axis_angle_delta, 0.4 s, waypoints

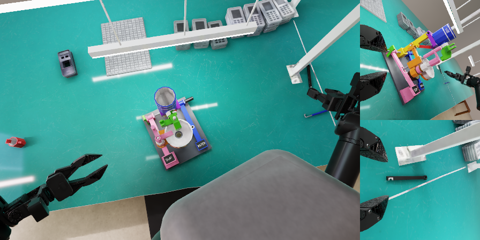R 402 -607 50, 68 -20 -71, -29 -96 0, 64. L 275 301 151, 37 -89 -28, -85 -20 -48, 36. Camera 168 51 861, 27 -6 -96, -21 -98 0

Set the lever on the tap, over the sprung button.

right position: 3.5 -0.9 -3.6; rotation: 0.99 -0.04 -0.10 0.5; gripper: 3.3
left position: 0.0 0.0 0.0; rotation: -0.66 0.20 0.72 0.1; gripper: 3.7
